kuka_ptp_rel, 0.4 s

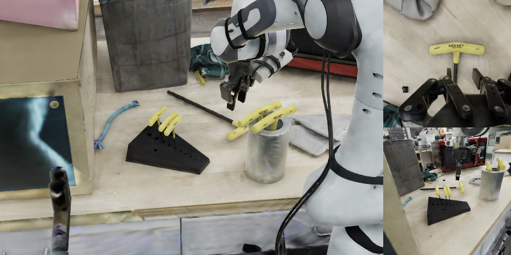R joints 0 9 13 -127 0 140 -30, 550 137 86, 7 5 -100, -66 75 -1, 43. Camera -706 421 996, 78 -10 -61, -13 -99 0

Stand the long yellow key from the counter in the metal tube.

PTP_REL {A1 -0.17, A2 3.21, A3 -0.23, A4 0.12, A5 -0.07, A6 2.76, A7 -0.79}
GRIP(44.1)
